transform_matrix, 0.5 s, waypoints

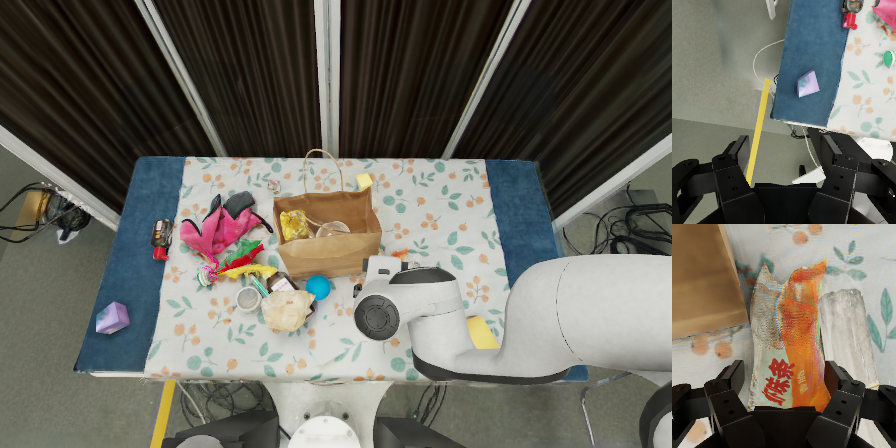R 397 -140 41, 36 -15 -92, -9 -99 13, 70. L 263 567 349, 0 0 -100, 20 -98 0, 61. Camera 189 -44 900, 40 4 -92, 5 -100 -2
right matrix: 0.930 -0.086 0.357 0.397 -0.034 -0.988 -0.149 -0.140 0.365 0.126 -0.922 0.041; gripper: 0.070
left matrix: 0.980 0.199 -0.001 0.263 0.199 -0.980 -0.004 0.567 -0.002 0.004 -1.000 0.349; gripper: 0.061

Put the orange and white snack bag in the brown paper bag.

right matrix: 0.926 -0.082 0.368 0.404 -0.029 -0.989 -0.146 -0.140 0.376 0.124 -0.918 0.026; gripper: 0.054
left matrix: 0.980 0.198 -0.001 0.263 0.198 -0.980 -0.003 0.567 -0.002 0.003 -1.000 0.349
